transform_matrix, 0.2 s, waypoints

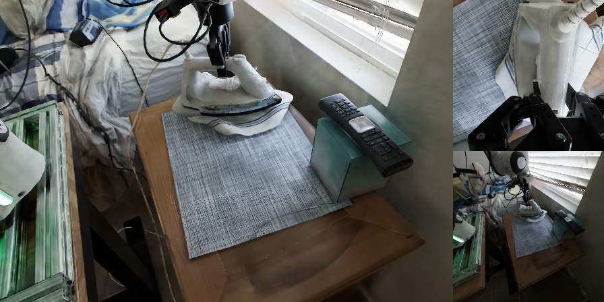R 480 108 142, -2 0 -100, 57 82 -1, 35. Camera 268 -477 524, 20 65 -74, 90 -42 -13
matrix: -0.824 0.566 -0.015 0.480 0.566 0.824 -0.002 0.108 0.012 -0.010 -1.000 0.142; gripper: 0.035

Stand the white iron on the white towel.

matrix: -0.827 0.562 -0.004 0.485 0.562 0.827 0.003 0.113 0.005 0.000 -1.000 0.123; gripper: 0.000
